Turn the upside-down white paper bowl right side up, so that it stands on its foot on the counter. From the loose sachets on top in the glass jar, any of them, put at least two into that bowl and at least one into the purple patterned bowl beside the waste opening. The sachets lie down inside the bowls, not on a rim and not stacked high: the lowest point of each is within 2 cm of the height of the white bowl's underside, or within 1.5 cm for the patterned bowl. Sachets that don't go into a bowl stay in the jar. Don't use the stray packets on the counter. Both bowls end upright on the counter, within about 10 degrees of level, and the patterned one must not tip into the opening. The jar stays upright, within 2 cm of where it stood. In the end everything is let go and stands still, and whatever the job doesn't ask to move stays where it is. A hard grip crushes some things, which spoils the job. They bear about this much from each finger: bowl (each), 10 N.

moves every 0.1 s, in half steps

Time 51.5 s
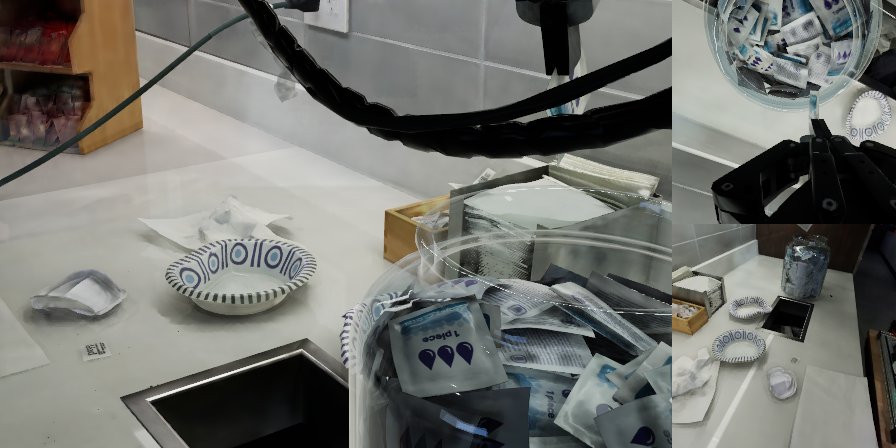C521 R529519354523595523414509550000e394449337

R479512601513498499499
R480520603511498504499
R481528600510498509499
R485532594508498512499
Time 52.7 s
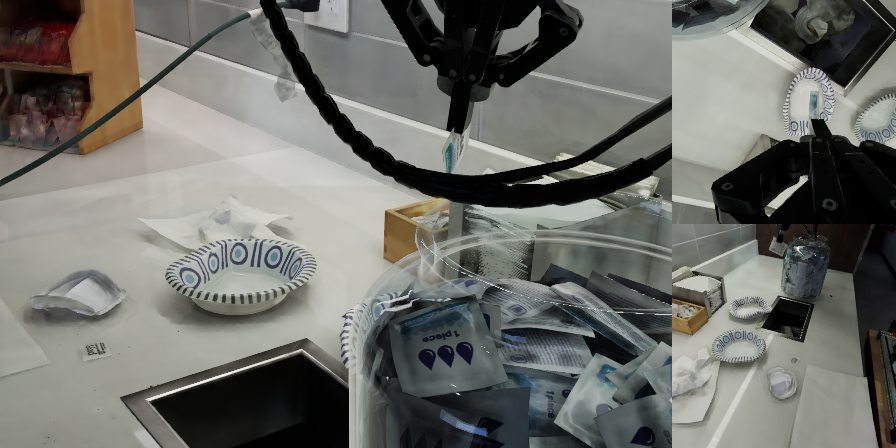C521 R522537393493596526409483537000e411455349

R513568584495502528499
R512570582493502529499
R512570582493502529499
R512572582493502529499
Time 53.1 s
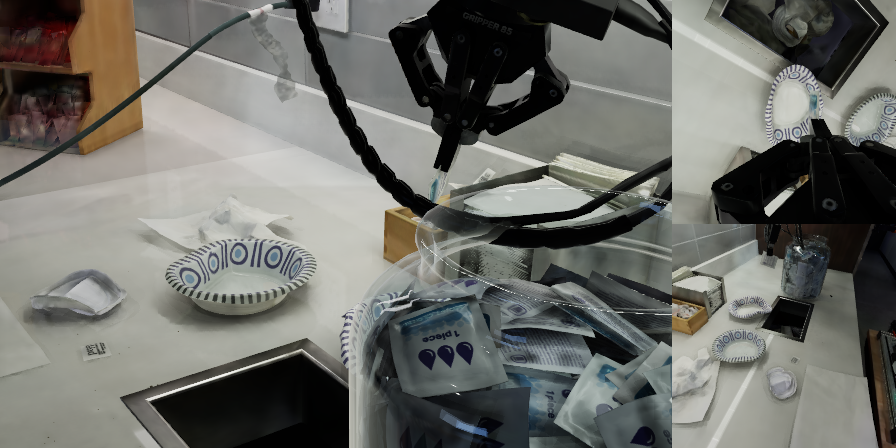C521 R522547403478595522411471535000e423463356

R512574582492502527499
R512576580492502527499
R511574578492502527499
R508580573495504522499
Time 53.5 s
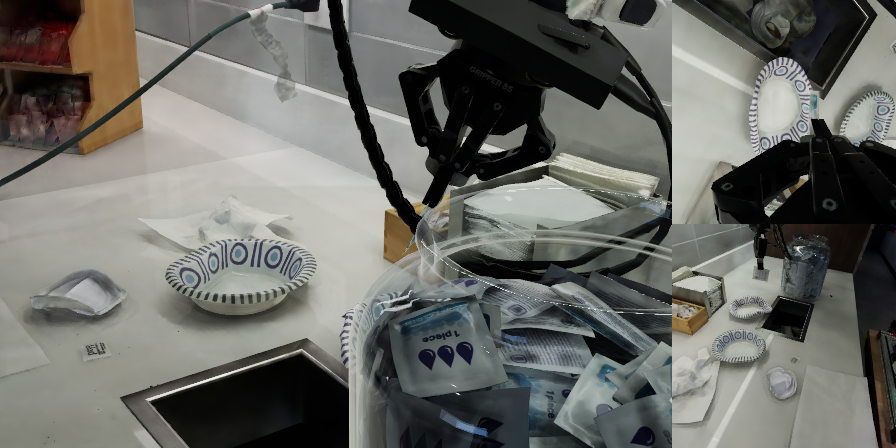C521 R521558413465592519415460534000e433473362

R508582567497504517499
R504578557497504512499
R502554543497504508499
R500544535498506505499
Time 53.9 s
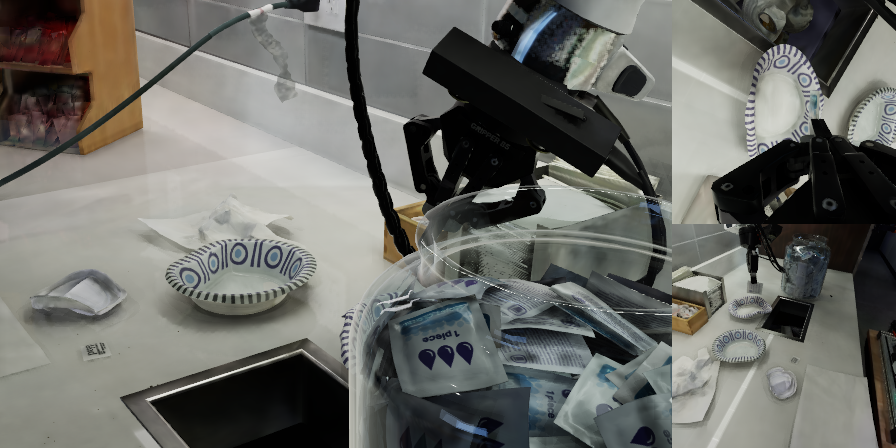C521 R520569419459589517417455533000e440482366

R499536531499506503499
R498534529499506503499
R497534528498508501499
R499532527498508501499
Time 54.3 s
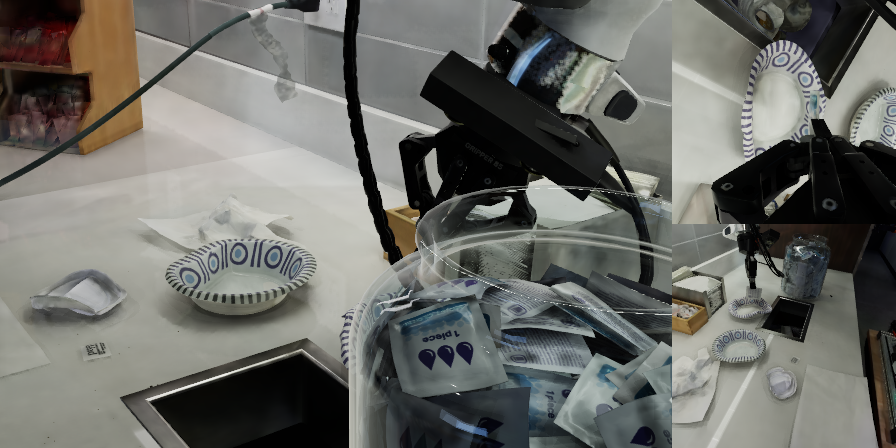C521 R519573421457588517418453532000e441484367

R502530525500508500499
R502530525499508498499
R504528524499508498499
R504528524499508498499
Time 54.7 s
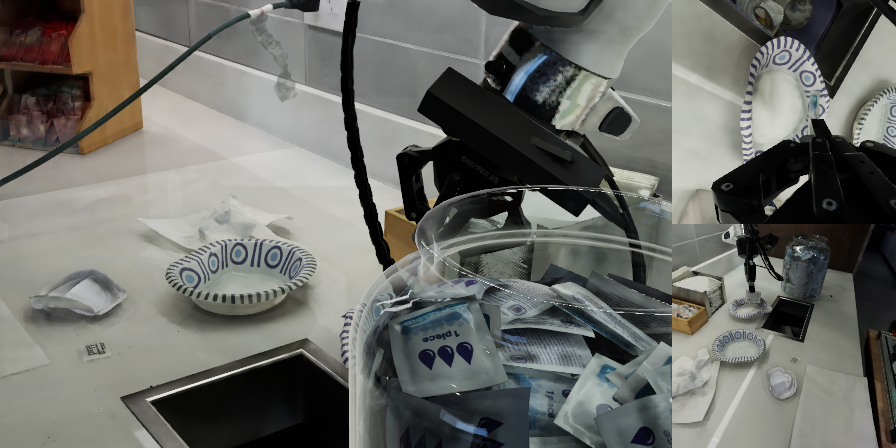C521 R519576422456588517418453532000e442485368

R503526523499508498499
R504520520499508498499
R504516518499508498499
R505512517498508496499
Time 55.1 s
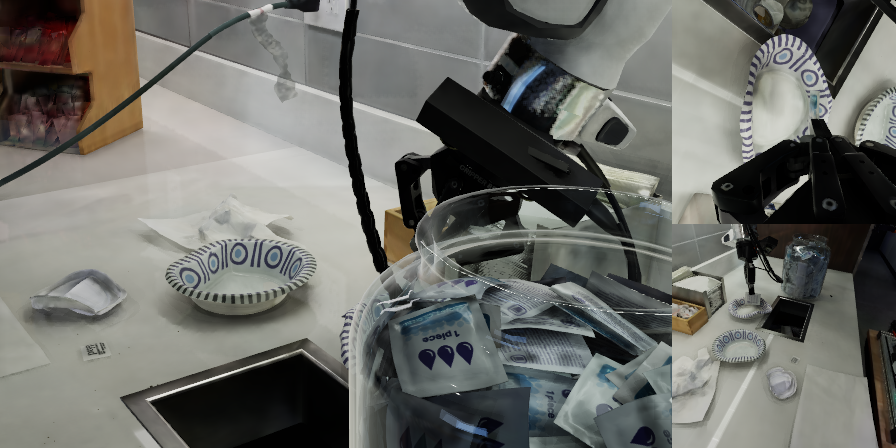C521 R518578423456588517418452532000e442486368

R505510517498508496499
R505510517498508496499
R505510515499508498499
R503510512499506498499
R501508506
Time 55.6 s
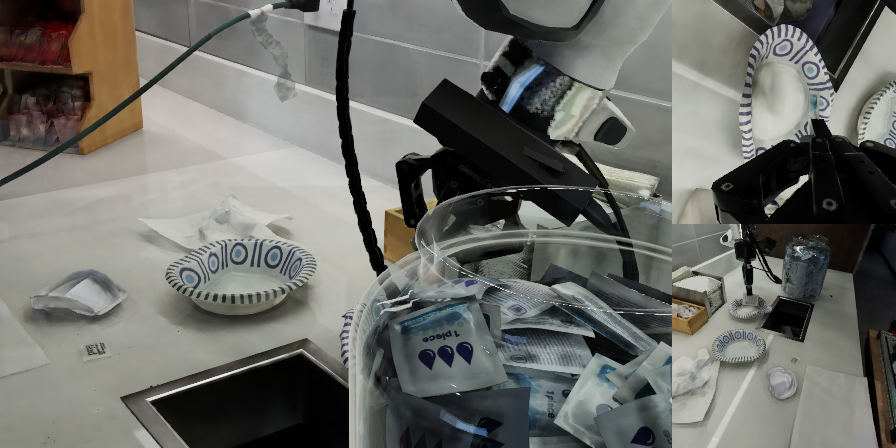C521 R519579425457588519419453534000e442486368

R501506502
hold
R498500496
R498498496
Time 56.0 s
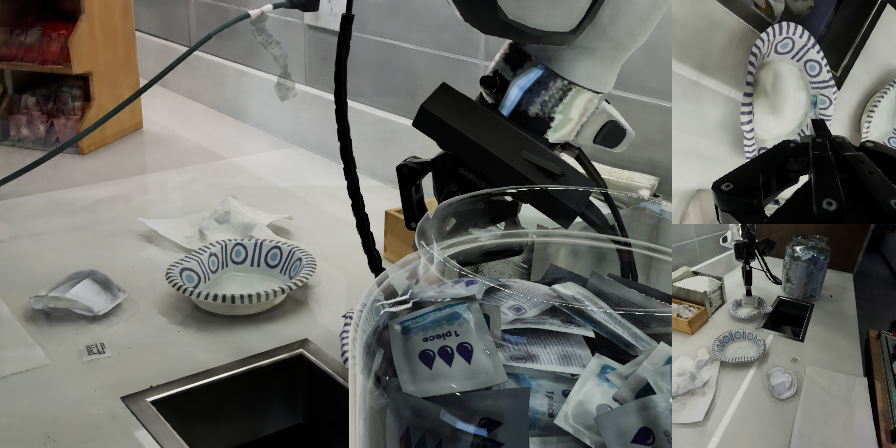C521 R519579425457588519419453535000e442486369

R498498496
hold
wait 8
R499510498
R499520498
